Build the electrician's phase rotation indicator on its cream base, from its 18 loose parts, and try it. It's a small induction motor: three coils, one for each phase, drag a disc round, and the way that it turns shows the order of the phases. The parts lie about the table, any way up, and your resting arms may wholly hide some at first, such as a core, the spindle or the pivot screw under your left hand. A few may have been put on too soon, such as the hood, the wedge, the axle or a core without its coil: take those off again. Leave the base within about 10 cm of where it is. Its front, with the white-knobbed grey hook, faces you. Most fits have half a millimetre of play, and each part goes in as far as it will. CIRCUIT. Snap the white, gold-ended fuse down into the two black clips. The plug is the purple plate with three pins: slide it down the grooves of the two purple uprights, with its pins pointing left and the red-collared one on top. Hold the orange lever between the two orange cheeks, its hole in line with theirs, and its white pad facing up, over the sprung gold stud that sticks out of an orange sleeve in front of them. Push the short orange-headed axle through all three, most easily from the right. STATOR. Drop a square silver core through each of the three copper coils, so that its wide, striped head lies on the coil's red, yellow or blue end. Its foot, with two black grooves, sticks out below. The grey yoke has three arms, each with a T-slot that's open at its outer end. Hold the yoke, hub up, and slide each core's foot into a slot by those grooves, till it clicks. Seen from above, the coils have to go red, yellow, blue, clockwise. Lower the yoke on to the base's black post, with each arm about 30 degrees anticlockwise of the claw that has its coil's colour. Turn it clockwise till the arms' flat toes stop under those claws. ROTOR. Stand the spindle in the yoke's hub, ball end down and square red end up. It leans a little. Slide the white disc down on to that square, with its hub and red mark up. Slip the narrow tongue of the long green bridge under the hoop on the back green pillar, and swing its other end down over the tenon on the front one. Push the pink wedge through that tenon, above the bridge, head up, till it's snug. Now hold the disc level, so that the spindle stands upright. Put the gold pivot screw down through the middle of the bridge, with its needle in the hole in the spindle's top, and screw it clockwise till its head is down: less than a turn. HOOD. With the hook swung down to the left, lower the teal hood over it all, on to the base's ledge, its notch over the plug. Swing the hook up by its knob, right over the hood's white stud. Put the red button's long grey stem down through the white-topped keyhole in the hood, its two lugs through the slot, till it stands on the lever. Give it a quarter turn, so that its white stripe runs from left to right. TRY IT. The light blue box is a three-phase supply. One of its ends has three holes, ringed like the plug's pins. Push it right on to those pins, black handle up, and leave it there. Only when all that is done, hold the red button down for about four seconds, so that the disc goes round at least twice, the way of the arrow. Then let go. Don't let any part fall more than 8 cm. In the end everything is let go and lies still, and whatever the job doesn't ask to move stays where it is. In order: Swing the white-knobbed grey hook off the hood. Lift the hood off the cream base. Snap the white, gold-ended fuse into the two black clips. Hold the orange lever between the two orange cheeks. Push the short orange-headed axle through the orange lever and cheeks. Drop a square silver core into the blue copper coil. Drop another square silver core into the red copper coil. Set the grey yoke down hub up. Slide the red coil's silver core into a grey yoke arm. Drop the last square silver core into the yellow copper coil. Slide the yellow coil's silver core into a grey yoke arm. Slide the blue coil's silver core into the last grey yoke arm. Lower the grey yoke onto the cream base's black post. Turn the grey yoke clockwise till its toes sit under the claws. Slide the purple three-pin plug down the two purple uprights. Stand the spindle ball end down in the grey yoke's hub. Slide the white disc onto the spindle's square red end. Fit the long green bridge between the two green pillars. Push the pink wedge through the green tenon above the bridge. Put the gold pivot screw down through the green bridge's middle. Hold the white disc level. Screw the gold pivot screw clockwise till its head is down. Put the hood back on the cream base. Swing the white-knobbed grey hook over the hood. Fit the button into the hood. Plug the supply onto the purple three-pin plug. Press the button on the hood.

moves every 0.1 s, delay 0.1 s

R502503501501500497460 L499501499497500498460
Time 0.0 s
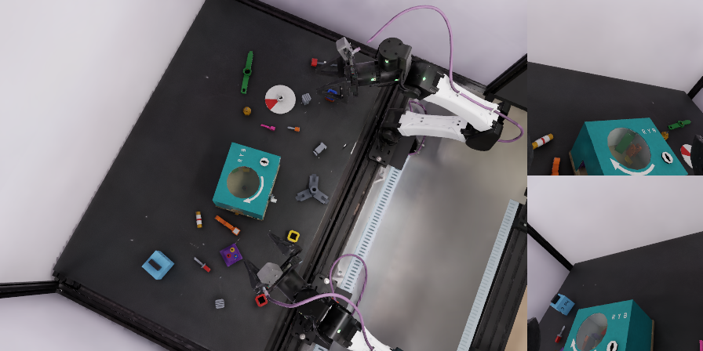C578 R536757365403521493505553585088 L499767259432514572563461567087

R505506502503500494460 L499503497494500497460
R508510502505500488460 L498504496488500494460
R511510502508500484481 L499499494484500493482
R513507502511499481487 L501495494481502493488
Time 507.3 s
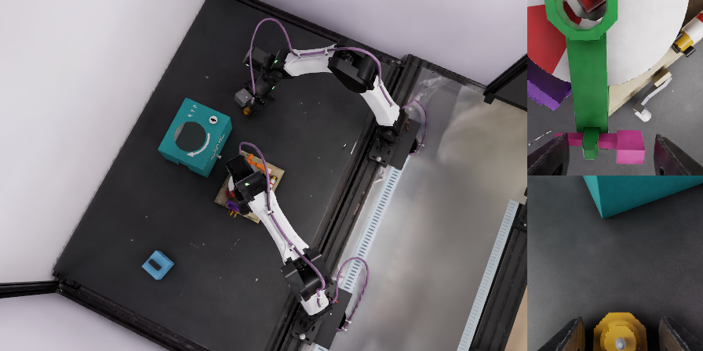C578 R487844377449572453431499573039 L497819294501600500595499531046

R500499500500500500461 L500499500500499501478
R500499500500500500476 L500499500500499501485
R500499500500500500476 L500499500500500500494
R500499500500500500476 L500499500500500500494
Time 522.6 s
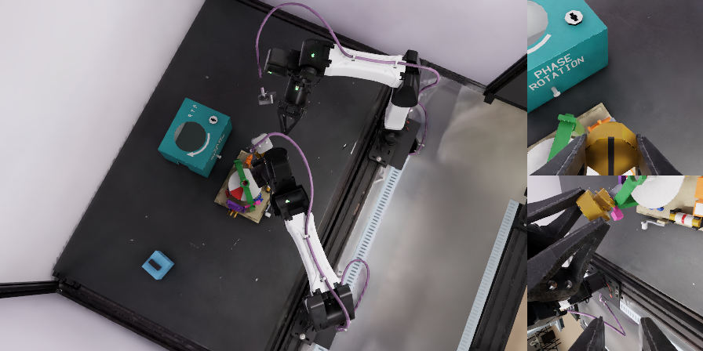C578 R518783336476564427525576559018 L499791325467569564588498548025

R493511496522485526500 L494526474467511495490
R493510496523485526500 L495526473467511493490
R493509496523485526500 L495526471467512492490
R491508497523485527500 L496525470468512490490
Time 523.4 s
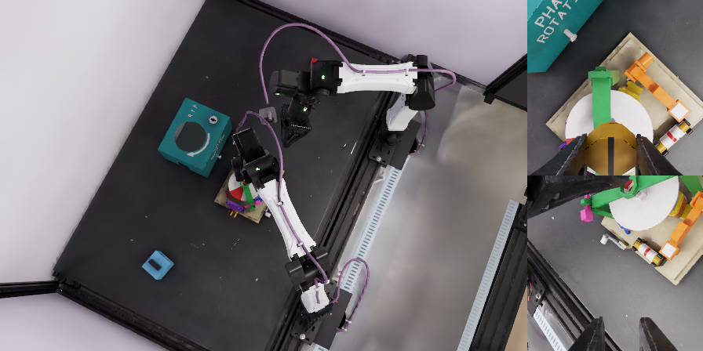C578 R518793332469577444477551583018 L489803319484596524596510525025

R487504497523486527500 L501521465474510485490
R486504498522487527500 L504518467477509486490
R486504498522487528500 L507518470483507488490
R486502499522487528500 L509518474487504490490
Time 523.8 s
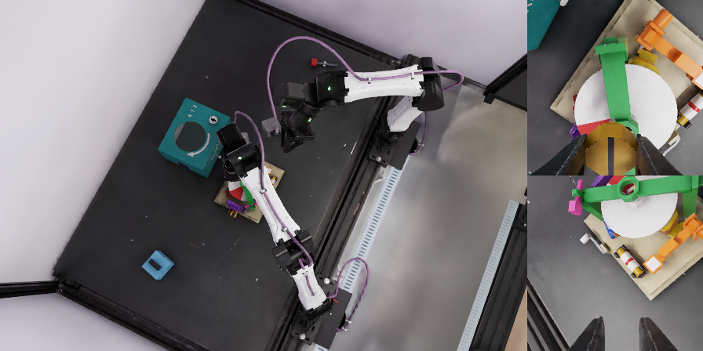C578 R518797330464579451460534585018 L486808316492599509598506517025

R485501498522487529500 L510512479491502492490
R484499497522488529500 L510510482492501493490
R483499497522488529500 L509507484494501494490
R483498497522489529500 L509506485494500494490
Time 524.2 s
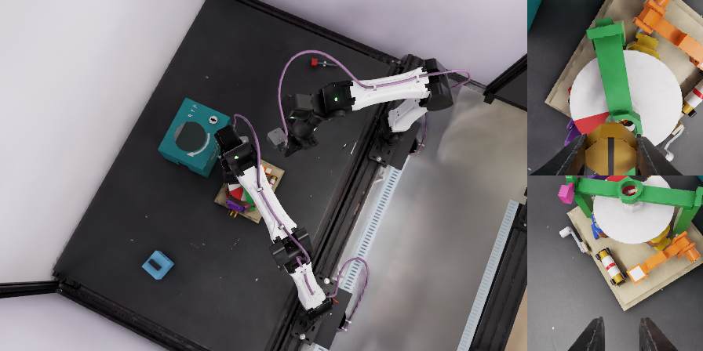C578 R517802328454580460442507581018 L486811314495600505599504513025

R482497497522490530500 L509505485494500494490
R482496497521490530500 L508503486495499495490
R482494496521490530500 L507503487495499496490
R481493496521491531500 L505502489496499497490
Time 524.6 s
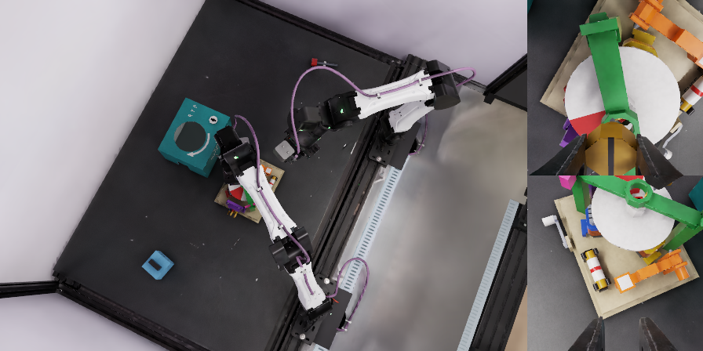C578 R517806326446577466433486573018 L487812313497600503599502513025

R481493496521492531500 L504499492497500498490
R482492496521492532500 L502497496
R481490496521493532500 L501497498
R481488496521494532500 L500497500
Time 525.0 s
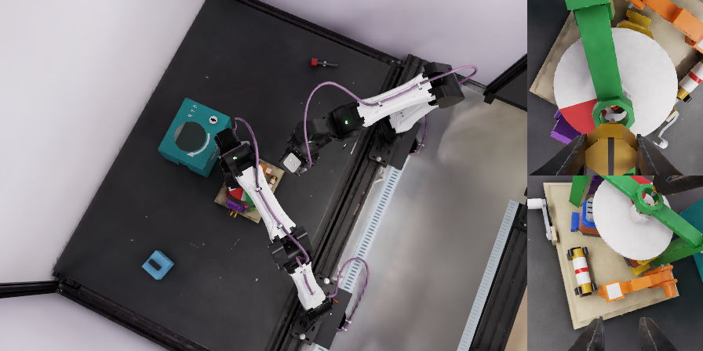C578 R516812324436572472430460559018 L488813310500600499599500513025

R481487494520495533500 L499497501
R481487494520496533500 L499497502
R481488494519497533500 L499497502
R481489494519498533500 L499497502
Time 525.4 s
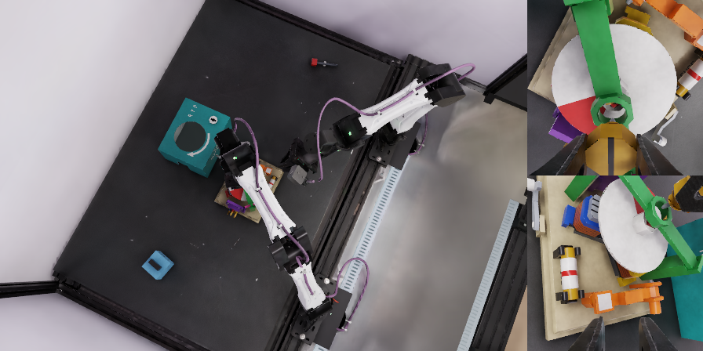C578 R515816321425563478435437541018 L488813310500600499599500513025

R481492493519500533500 L499497502
R483493493519501532500 L499497502
R483492492519502533500 L499497502
R484489492518503534500 L499498502
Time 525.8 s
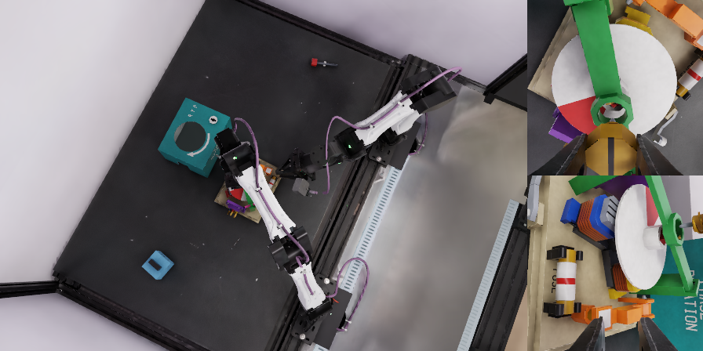C578 R514823318416551483446419522018 L488813310500600499599500513025

R484488491516504534500 L499498502
R486485492514505533500 L499498502
R487477496508506529500 L499498502
R489472498504507526500 L499498501
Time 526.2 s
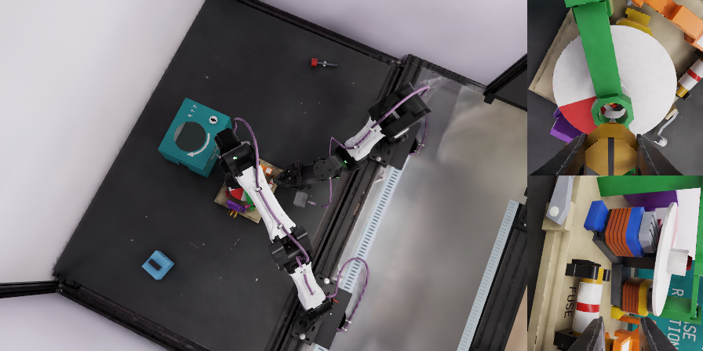C578 R511832313408536488463407499018 L488812310500600499599500513025

R490471499502507524500
R493475499501507520500
R492481501499506516500
R490478502497506513500
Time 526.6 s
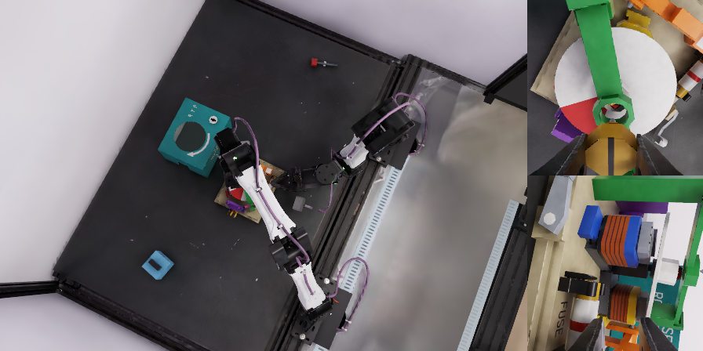C578 R509832312404527491474404493018 L488812310500600500599500513025

R488477502495506513500
R487478502495506511500
R486481503495506511500
R488482504495506509500
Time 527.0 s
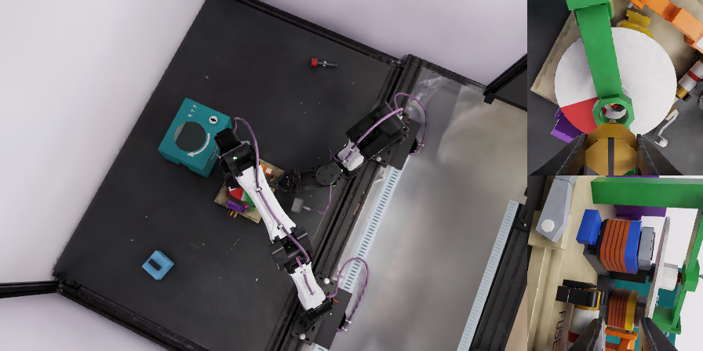C578 R508832311403524491477403493018 L488812310500600500599500513025

R490481504495505509500
R492479504495505509500
R492479505495505509500
R493479505495505509500
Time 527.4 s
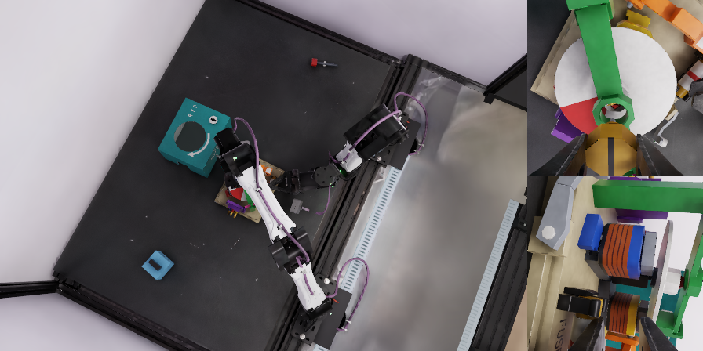C578 R507832311403523491477403493018 L488812310500600500599500513025

R493480505495505509500
R493481505495505508500
R495486504496504506500
R497490503497503504500
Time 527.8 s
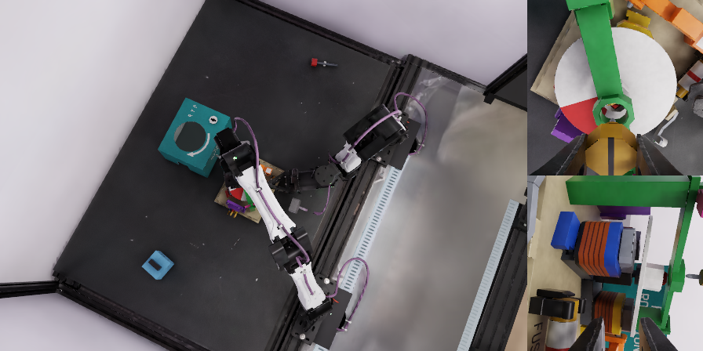C578 R505828312402517493483402497018 L488812310500600500599500513025

R500496501
R500499500
hold
R501502499
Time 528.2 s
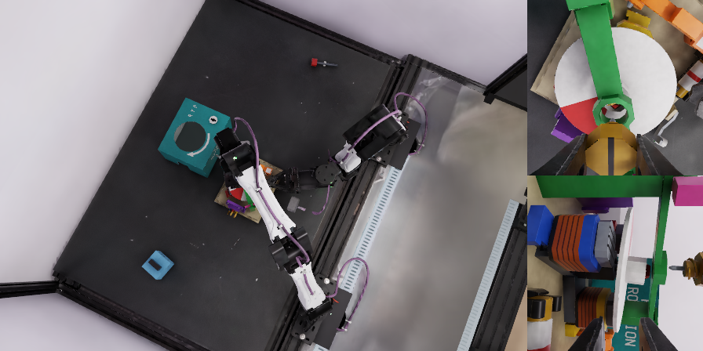C578 R505827312401515495485401498018 L488812310500600500599500513025

R501502499
R501502499
R501502499
R501502499
R501502499
R501502499
R501502499
R501502499
R501502499
R501502499
R501502499
R501502499
R500502499
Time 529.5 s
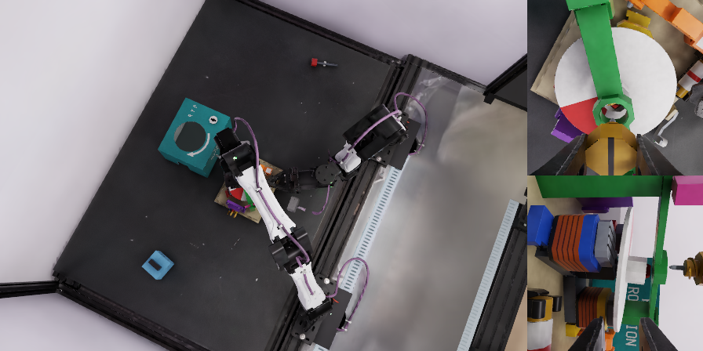C578 R505827312401515495485401499018 L488812310500600500599500513025

hold
hold
hold
hold
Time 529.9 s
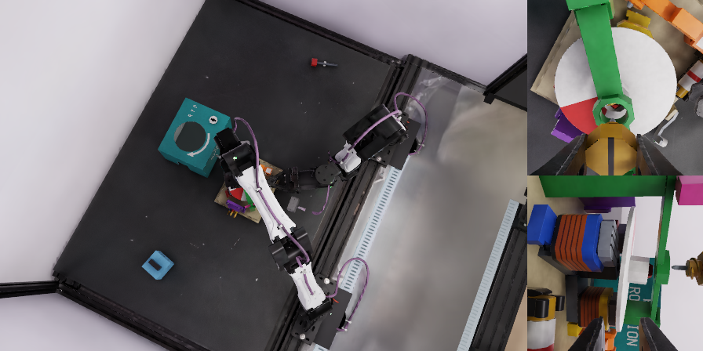C578 R505827312401515495485401499018 L488812310500600500599500513025

R496501499 L500502500
R492502499 L500504500
R490502499501499499500 L500506500
R488501499 L501507499
R489500501 L501507499
R489500501 L500507500
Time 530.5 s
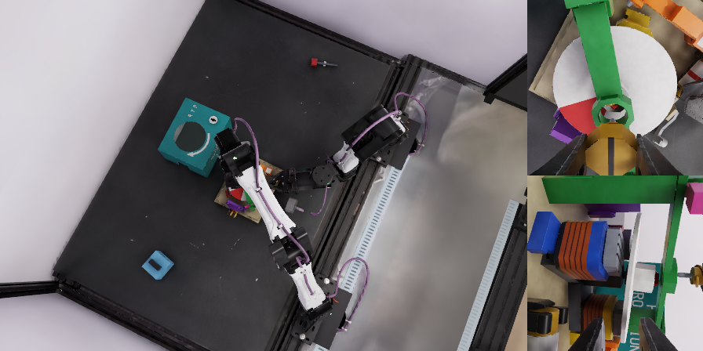C578 R503828312402516494484401498018 L488813310500600499599500513025

R489501500 L500507500
R489502501 L500506500
R491500501 L500505500
R494500501 L500504500
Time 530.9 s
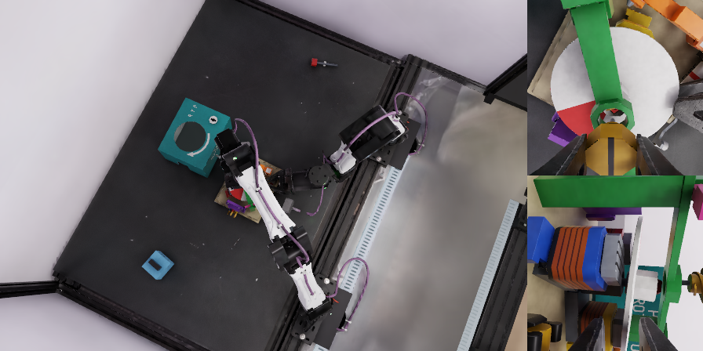C578 R500829311402517494483401498018 L488814310500600499599500513025

R496499501 L500503499
R497498501 L501503499
R497498502 L501503499
R497498502 L500502499
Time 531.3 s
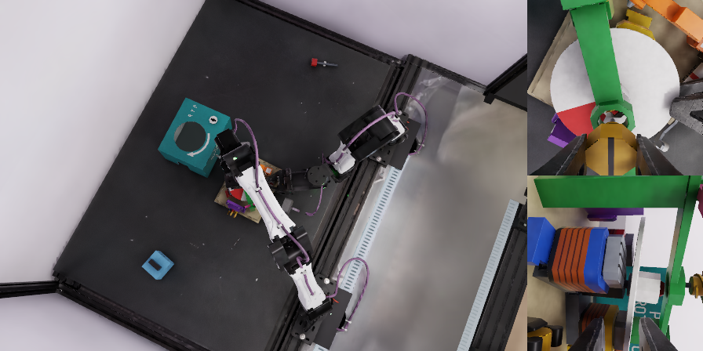C578 R500829311402517494483401498018 L488814310500600499599500513025

R497498501
R498498501
hold
hold
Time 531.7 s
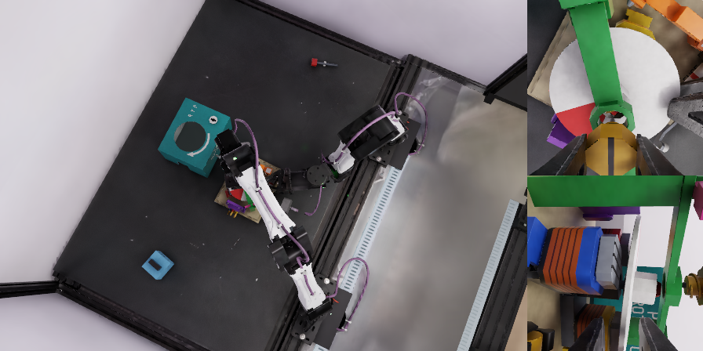C578 R499828311402516494484401499018 L488815310500600499599500513025

R500501501501500500488
R500501501501500500488
R500501500500500500494
hold
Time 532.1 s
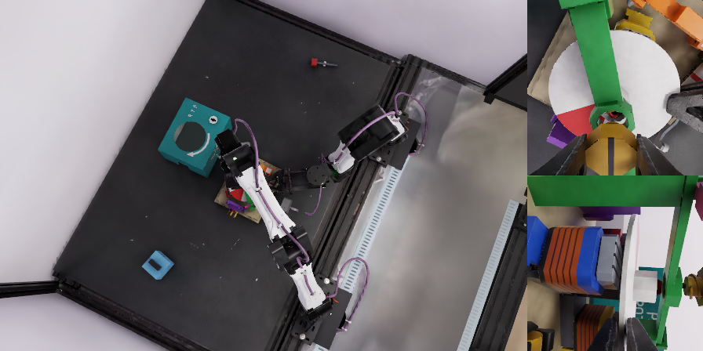C578 R499828311402516494484401498004 L488815310500600499599500513025

hold
hold
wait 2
R501500499
R501500497
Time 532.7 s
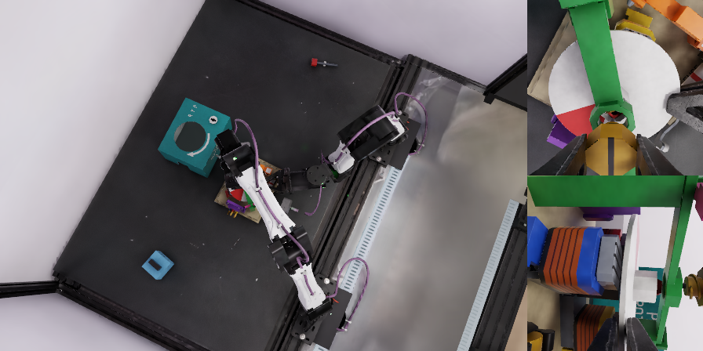C578 R499828311402516494484401498004 L488815310500600499599500513025

R501499496
R501499496
R501499497
R500499498
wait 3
R502500499
hold
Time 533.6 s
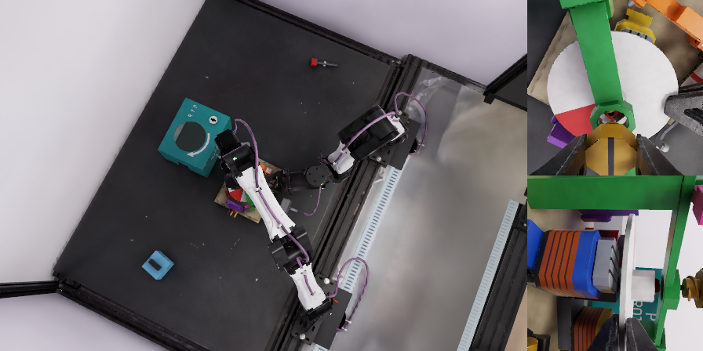C578 R499828311401516494484401498004 L488815310500600499599500513025

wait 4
L500501501
L500501502501500500490
L500502501
L500502501
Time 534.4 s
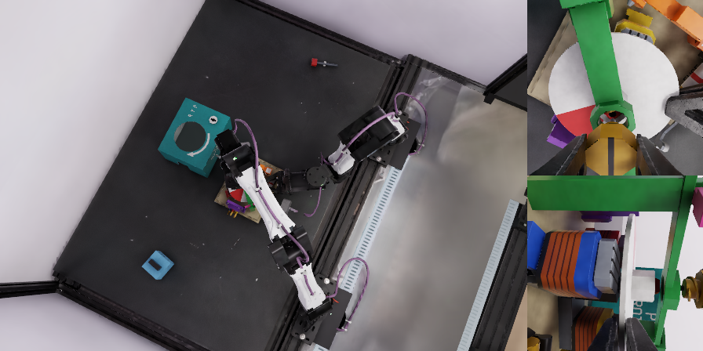C578 R499828311401516495484401498004 L488815310500600499599500513025

L500502501
L499501502
L499501502
L499501501
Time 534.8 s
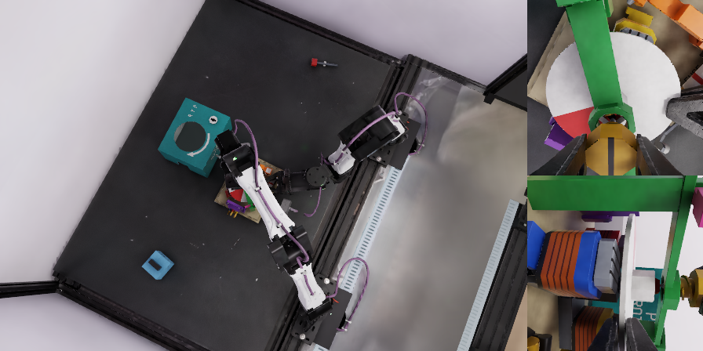C578 R499828311401516495484401498004 L488816310500600499599500513025

L500500501
L500500501
hold
hold
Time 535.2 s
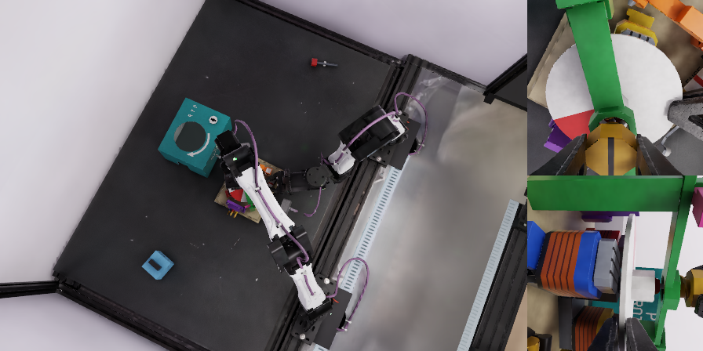C578 R499828311401516495484401498004 L488817310500600499599500513025

L500499501
L501500502
L501500502
hold
L501501501
L501502501
L501502501
L501502501
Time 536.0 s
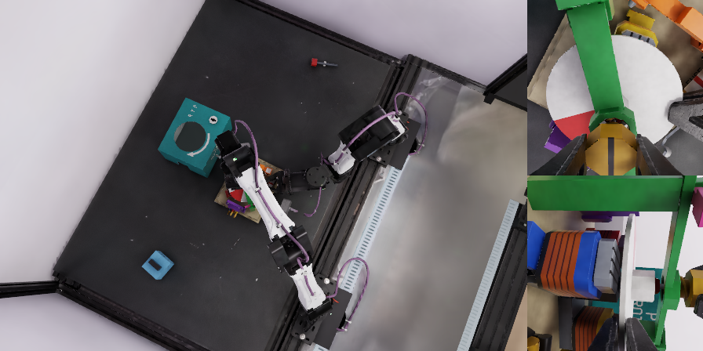C578 R499828311401516495484401498004 L488817310500600500599500513025

L501503501
L501503501
L501504501
L500504501
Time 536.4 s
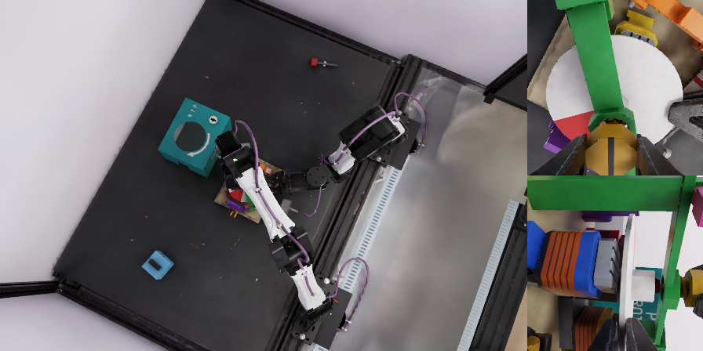C578 R499828311401516495484401498004 L488817310500600500599500513025

L500504501
L500505501
L500505501
L500505501
L500504501
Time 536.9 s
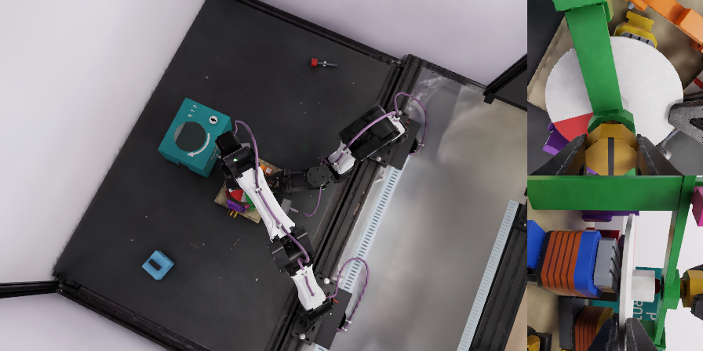C578 R499828311401516495484401498004 L488817310500600501599500513025

L500503500
L500503500
L500503500
L500503500
L500502500
L500502500
L500502500
L500502500
L500502500
L500502500
L500502500
L500502500
L500502500
L500502500
L500502500
L501502500
hold
L501502500
L501502500
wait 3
R500501500500500500513
R500501500501500500513
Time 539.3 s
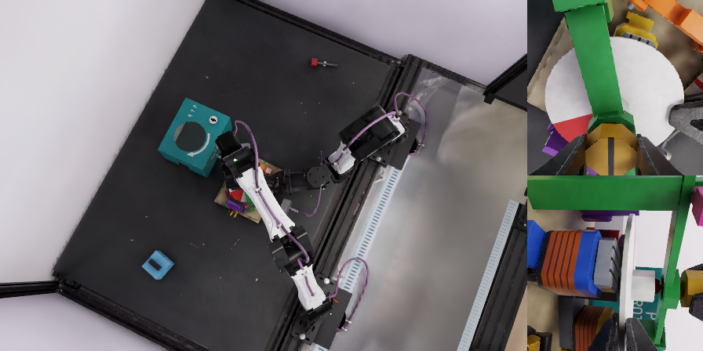C578 R499828311402516495484401498006 L488817310500600500599500513025

R505499500501500500510
R510497499
R515496499 L500501500500510500490
R514491499 L500502500500518500490
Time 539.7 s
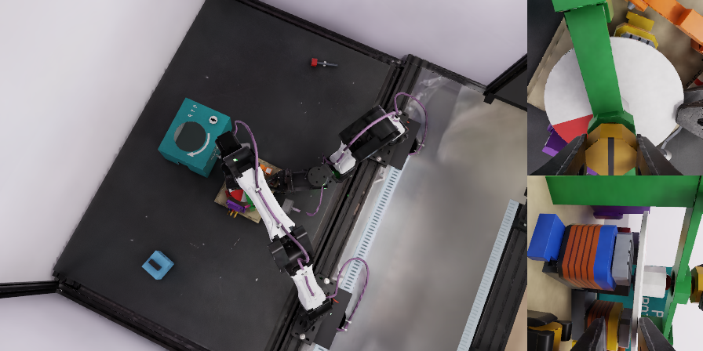C578 R502830311402519494481402496016 L488817310500600501599500512025

R511488500498501503500 L500501500500523500490
R508486502498502504500 L500501500500528500490
R506485503497503504500 L500502500500532500490
R506484502497503504500 L500502500500535500490
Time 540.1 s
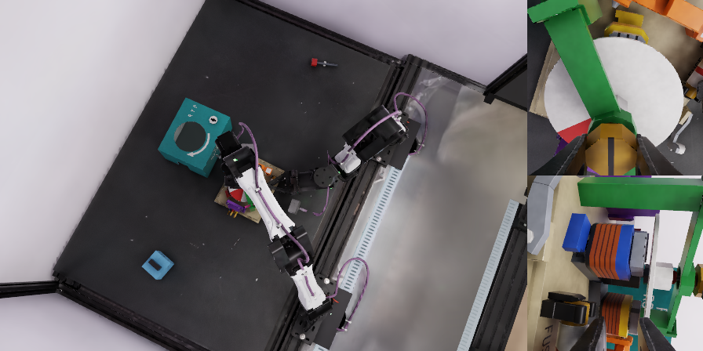C578 R507831311403521493479402494016 L488817310500600500600500490025

R506483502496503505500 L500502500500536500490
R504484502496502505500 L500501500500529500490
R502486502497502504500 L500501500500543501490
R499486501497502505500 L500502500500557501490
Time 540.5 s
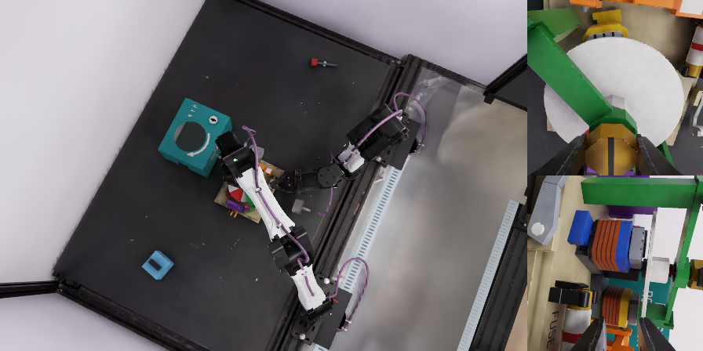C578 R509831311403522493479402494016 L488818310500600500592500461025

R497484500496502505500 L500502500500572501490
R497485500497502505500 L500502500500580501490
R497485500497502505500 L500501500500575501490
R497486500497502505500 L500501500500568501490
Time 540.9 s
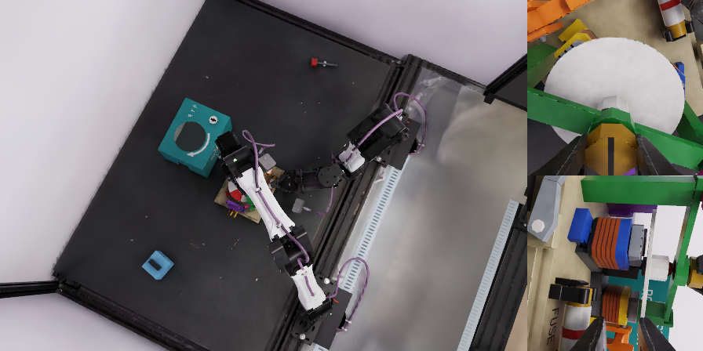C578 R509830311402520494480402495016 L488818311500600500549500413025

R498489500497502504500 L500501500500547501490
R498493500498501502500 L500501500500530500490
R498497499 L500501501500516500490
R498498499 L500500500500509500490
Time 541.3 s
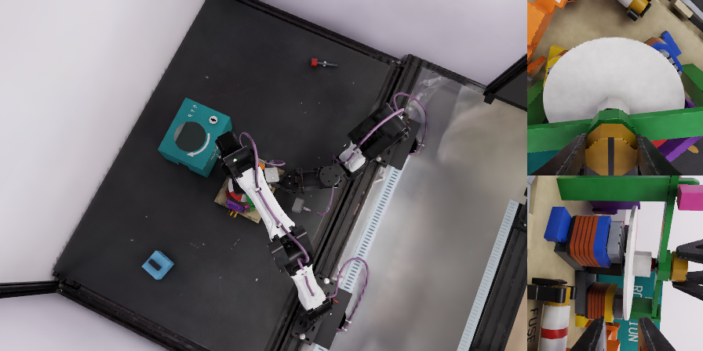C578 R509827312402517495483401497016 L488818311500600500514500401025

L500501500500506500490
L500500500500504500490
hold
hold
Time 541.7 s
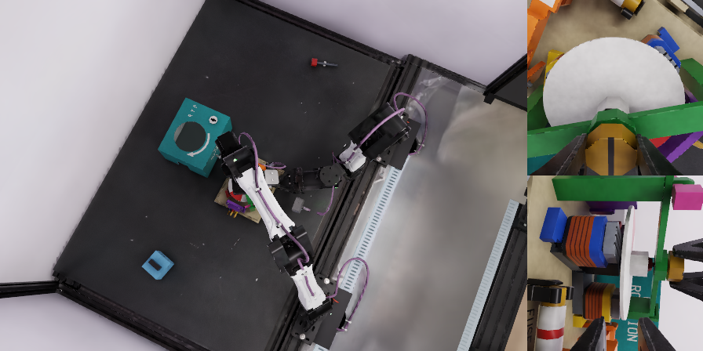C578 R509827312402517495483401498016 L488818311500600500509500400025

hold
hold
hold
R500503500
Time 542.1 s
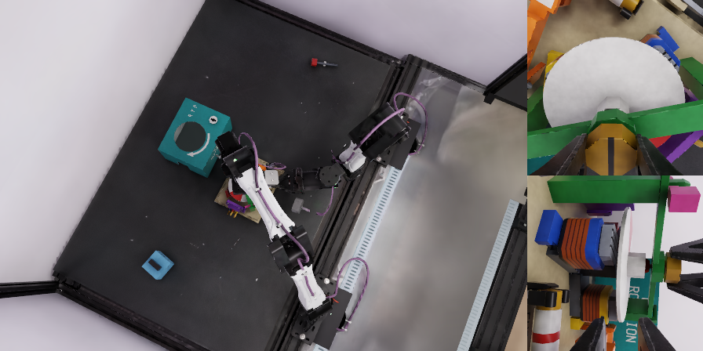C578 R508826311402516495484401498016 L488818311500600500509500400025

R500502500
R500502500
hold
hold
hold
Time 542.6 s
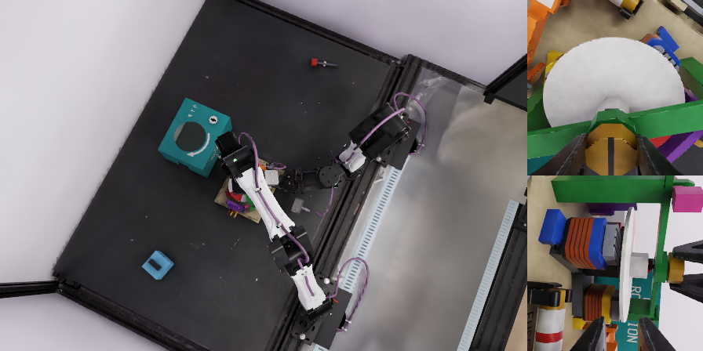C578 R508827311402517495483401497016 L488818311500600500509500400025

hold
L500499500500500500514
L499498500500500500514
L499499500500494500513
L500499500500488500500
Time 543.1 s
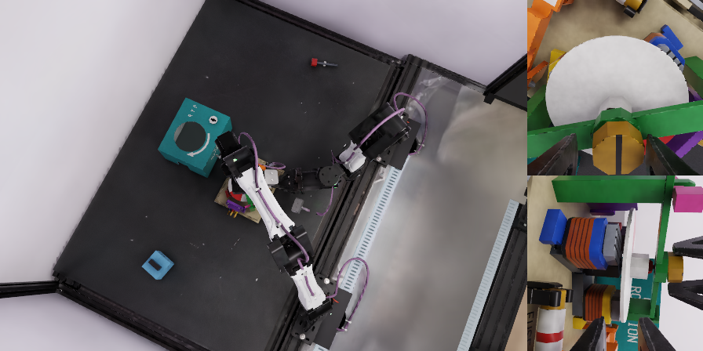C578 R508827311402517495483401497016 L488819311500600500509500400037

L500497499500483500500
L500497499500479500500
L500497499500464500500
L500497499500449499500
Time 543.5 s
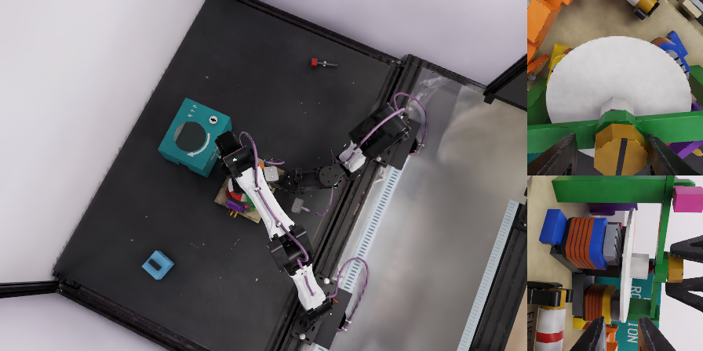C578 R508827311402517495483401497016 L488819311500600501526501403037

L500497499500433499500
L500497499500424499500
L501496499500418499500
L500496499500415500500
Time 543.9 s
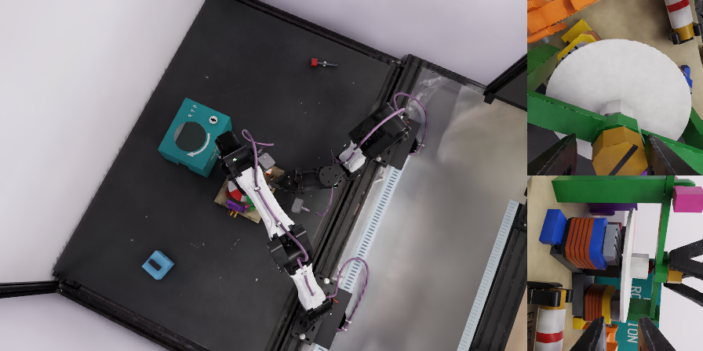C578 R508827311402517495483401497016 L488819311500600500578500437037

L500495499501413500500
L500495499501413500500
L500495499501412500500
L501495499500412499500
